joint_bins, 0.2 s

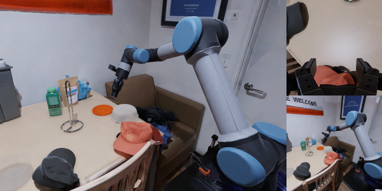R joints -187 -49 71 -102 -62 -48, 727 161 244, -9 48 -87, 60 -67 -43, 60. Camera -55 636 666, 67 -61 -42, -65 -76 7

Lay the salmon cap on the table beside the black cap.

113 134 126 162 126 100 178
